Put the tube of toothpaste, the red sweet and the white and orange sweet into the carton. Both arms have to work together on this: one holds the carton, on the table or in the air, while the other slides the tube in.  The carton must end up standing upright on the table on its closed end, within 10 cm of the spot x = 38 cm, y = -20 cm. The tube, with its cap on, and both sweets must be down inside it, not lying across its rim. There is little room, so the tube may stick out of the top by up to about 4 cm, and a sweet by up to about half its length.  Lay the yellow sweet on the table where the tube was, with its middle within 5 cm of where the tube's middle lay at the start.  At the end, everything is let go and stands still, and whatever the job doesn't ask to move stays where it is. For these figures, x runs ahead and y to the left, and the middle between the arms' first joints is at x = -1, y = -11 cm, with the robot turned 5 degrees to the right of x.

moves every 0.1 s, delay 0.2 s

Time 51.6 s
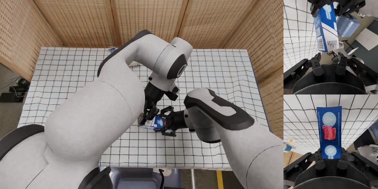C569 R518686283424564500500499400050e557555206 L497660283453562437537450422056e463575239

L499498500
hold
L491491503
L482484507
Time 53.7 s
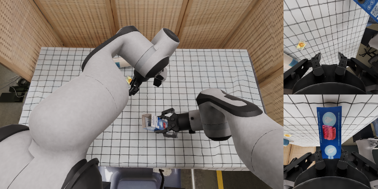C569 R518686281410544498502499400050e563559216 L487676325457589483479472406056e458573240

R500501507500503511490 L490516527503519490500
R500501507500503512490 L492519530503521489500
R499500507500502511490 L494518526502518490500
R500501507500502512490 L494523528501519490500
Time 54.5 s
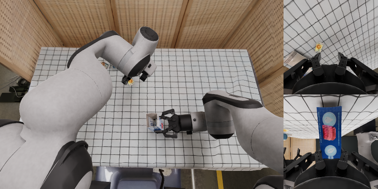C569 R517686281403525498502499400050e568565225 L484686343473596499447485417056e452576245

R500501507500502511490 L503529518499517488500
R501502506500502511490 L503534517498517487500
R501502507500502512490 L504535515497518487500
R500501506500502511490 L506532513497517487500
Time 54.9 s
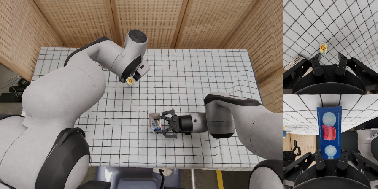C569 R517686281401514498502499400050e572570230 L482696349484599502432490427056e449580251

R500504506500502509490 L506530511498514490500
R500506506500502507490 L506526509499510492500
R500506506500502505490 L507521507500508493500
R499505506499502504490 L509517505500507494500
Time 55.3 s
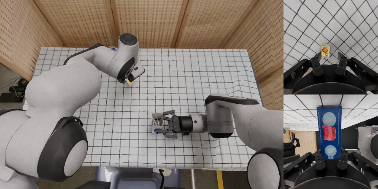C569 R518687281400506498502500400050e574574234 L482705352492600501424494435056e446585255

R499503505499502503490 L508513504500506495500
R499502505500502503490 L507510504500506495500
R499502505500502503490 L506509504500505495500
R499502505500502503490 L505508504500505495500
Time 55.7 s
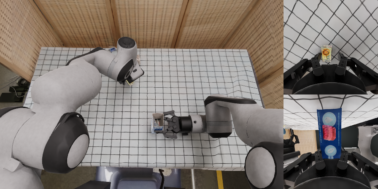C569 R518688282400503498502499400050e575576236 L482711353494600500421496439056e445588258

R500502505500502503490 L505509504500505495500
R500502505500502503490 L505508504500505495500
R500502505 L505505503500504496500
R499502504 L506502503500503496500
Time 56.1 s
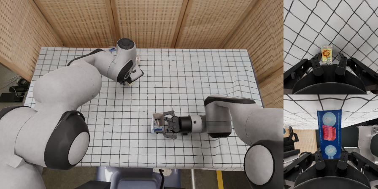C569 R518689282400502498502500400050e576577237 L482713353496600500420496440056e445590259

R499502504 L506500503500503496500
R499502504 L506500502500503497500
R499502504 L505500502500503497500
R499502503 L504500501500503497500
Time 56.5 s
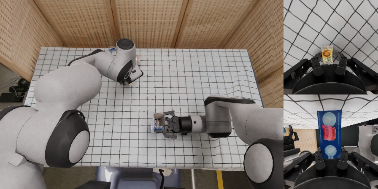C569 R518689282400500499501500400050e576578237 L483714353497600500419497441056e444591259

R499502501 L502500501
R500502500
R500502500
hold
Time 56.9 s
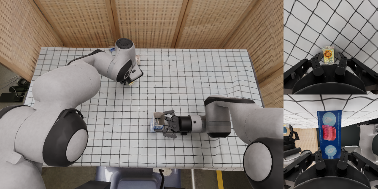C569 R518689283400499500500500400050e577579238 L483714354500600499418499443056e443592260

hold
hold
hold
hold
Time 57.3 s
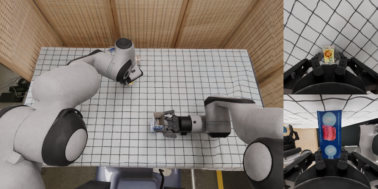C569 R518689283400499500500500400050e577579238 L484714354500600500418500443056e443592260

hold
hold
hold
R500502500500500499535 L499500499500499501460
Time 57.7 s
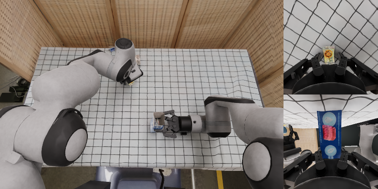C569 R518689283400499500500500400050e576579238 L484714354500600500418500443056e443592260

R500502500500500499535 L499500499500499501460
R500502500500500499535 L500500499500499501460
R499501500500500499527 L498501498500499501460
R499500500500500500518 L498502498500499501465
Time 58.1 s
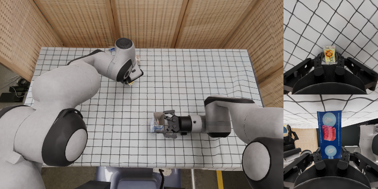C569 R518689283400499500500499400067e576579238 L484714354500600500418500443035e443592260

R499499500500500500509 L498502498500499501466
L498502498500499501466
L498502498
L498502498
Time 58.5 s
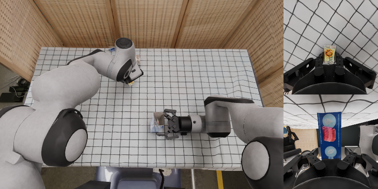C569 R518690283400500500500499400085e576579238 L484714354500600500418500443034e443591260

L498502498
L498502498
L498502498
L498502498
R507498500 L496490491
R516498500 L495478485
R525497500 L492470473
R533497499 L489463463
R531496497 L488465463
R531492496 L485471455
R530488495499498502500 L484478449
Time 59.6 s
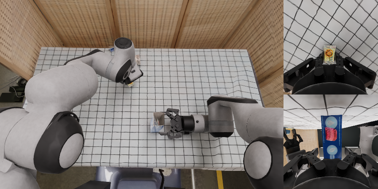C569 R523690284400501502498501400085e578579238 L483708349500600500417500443034e442585255

R529487495498497502500 L484483447
R527483495498497501500 L484487443
R526480495498498501500 L483488442
R524476494497498501500 L483489440
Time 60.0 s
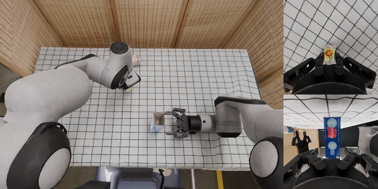C569 R530689284400501502498502400085e580579236 L480704338500600500417500444034e440576248

R519479494497498501500 L486490453
R517475493497498501500 L486490453
R515472493497498501500 L486490452
R515468492497498501500 L485491448
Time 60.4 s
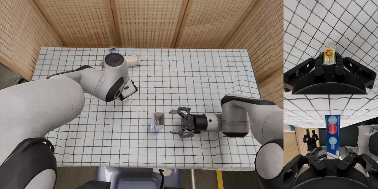C569 R535685285400501502498502400085e581577235 L477704326500600499417499444034e439569242

R513473492497498500500 L488491458
R511480491497498500500 L487493456
R508486489497498500500 L487495455
R506490488497498501500 L487496455
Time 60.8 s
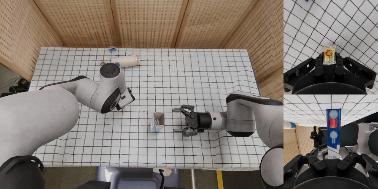C569 R537680286400500502498502400085e581575232 L474704315500600499418499443034e438564235

R505492488497498501500 L486503453
R505493488497498501500 L486508453
R505493490 L487514459
R503494493 L489518465
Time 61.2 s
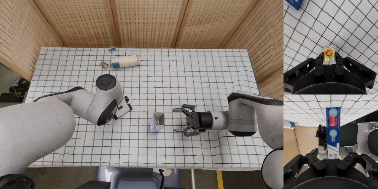C569 R538678285400500500500501400085e581574231 L470706302500600499418499443034e438561230

R502496497 L491517475
R500498499 L492515483
L494511491
L497508496
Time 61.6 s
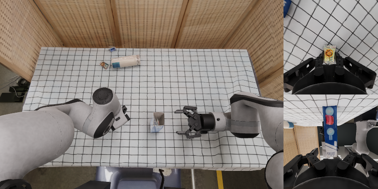C569 R539676283400500500500499400085e581573230 L468711294501600499418500443034e437560229

R499501500 L499505498
R499502501 L500503499
R499502501 L500502499501500501522
R499502501 L500501499501500501522
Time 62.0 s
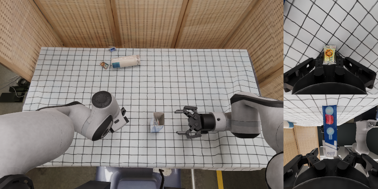C569 R539676283400500500500499400085e581572230 L467713293501600499418500443034e437561230

R499502501 L499501499500500501522
R499502501 L499501498500500501515
R499502501 L499501498500500501506
R499502501
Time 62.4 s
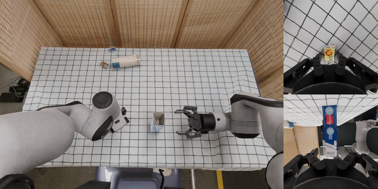C569 R539676283400500500500499400085e581572230 L467713293500600500418500443053e438561230

R499502501
R499502501
R499502501
hold
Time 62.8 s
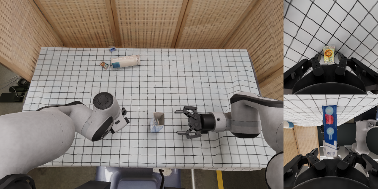C569 R539676283400500500500499400085e581572230 L467714292499600500418499443056e438561229

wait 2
L500489501
L500479501
L500466501
L500458499
L498456497
L496460495
L495466493
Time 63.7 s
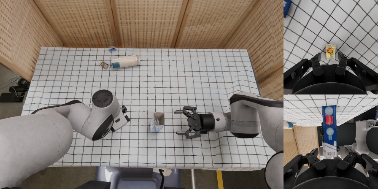C569 R539677283400500499501499400085e581573230 L468708294500600501419500442056e438559225

L495473491
L496478490497502500500
L497481491497502500500
L497483491497502500500
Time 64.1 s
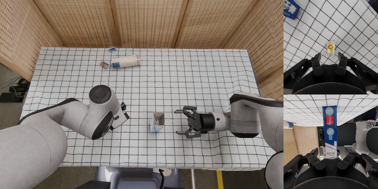C569 R539677283400500499501499400085e581573230 L468698295499600502419500442056e438555217

L498484492
L498484492
L498485492
L498487492
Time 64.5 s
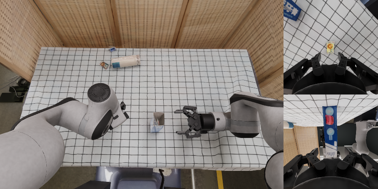C569 R539677283400500499501499400085e581573230 L468695295499600502419500442056e438554214

L498490492
L498492492
L499494492
L499494492
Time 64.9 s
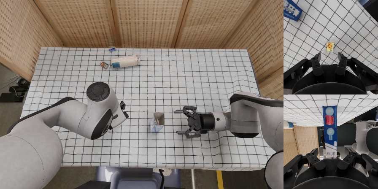C569 R539677283400500499501499400085e581573230 L468694295499600502419500442056e438554212

L499494492
L498495494
L498496496
L499498498
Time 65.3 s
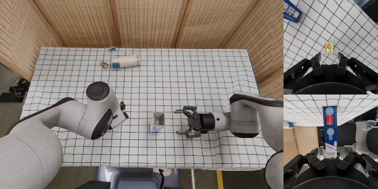C569 R539677283400500499501499400085e581573230 L468693293499600500418499443056e438553211

hold
hold
hold
hold
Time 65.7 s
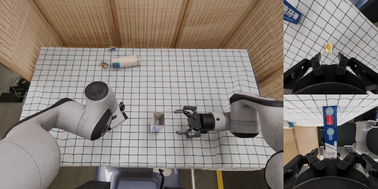C569 R539677283400500499501499400085e581573230 L467692292499600500418499443056e438553209

hold
hold
hold
hold
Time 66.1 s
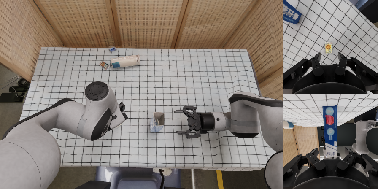C569 R539677283400500499501499400085e581573230 L467692292499600500418499443056e438553209

hold
hold
hold
hold
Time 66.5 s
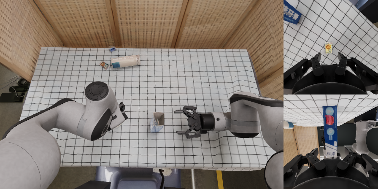C569 R539677283400500499501499400085e581573230 L467692292499600500418499443056e438553209

hold
hold
hold
hold
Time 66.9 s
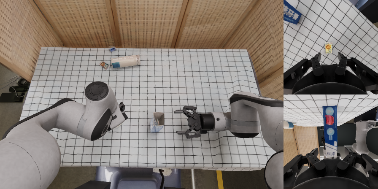C569 R539677283400500499501499400085e581573230 L467692292499600500418499443056e438553209

done
